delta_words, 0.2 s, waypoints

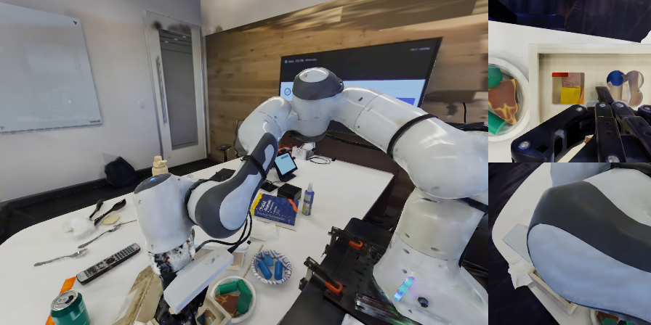R -103 498 285, 20 97 -15, -64 1 -77, 0. Camera 643, 1 35 94, 100 -3 0

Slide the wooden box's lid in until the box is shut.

R right 4 up 20 away 3 tipnear 1 tipleft 1 open 4
